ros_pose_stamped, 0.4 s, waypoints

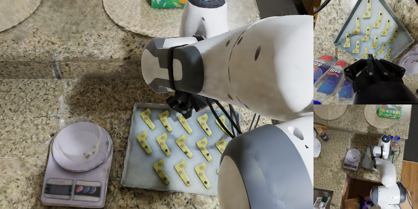R 539 -103 81, -2 1 -100, -17 99 2, 4. Camera 90 180 812, 55 -24 -80, -37 -93 2
pose: {position: {x: 0.5393, y: -0.1028, z: 0.0811}, orientation: {x: 0.083, y: -0.996, z: -0.007, w: 0.011}}
gripper: {position: 0.0038}

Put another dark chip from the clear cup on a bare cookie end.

pose: {position: {x: 0.5400, y: -0.1117, z: 0.0371}, orientation: {x: 0.042, y: -0.999, z: 0.000, w: 0.002}}
gripper: {position: 0.0005}
